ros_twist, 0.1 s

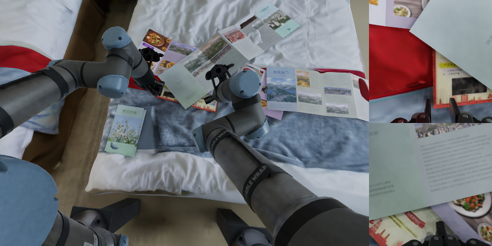R 584 -140 18, 30 17 -94, 50 -86 0, 0. L 582 117 29, -4 -20 -98, -20 -96 21, 26. Camera 251 -64 717, 28 6 -96, 10 -99 -3

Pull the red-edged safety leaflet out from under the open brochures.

right_twist: {linear: {x: 0.001, y: 0.000, z: -0.007}, angular: {x: 0.00, y: 0.00, z: 0.00}}
right_gripper: {position: 0.000}
left_twist: {linear: {x: -0.001, y: -0.002, z: -0.003}, angular: {x: 0.00, y: 0.00, z: 0.00}}
left_gripper: {position: 0.025}
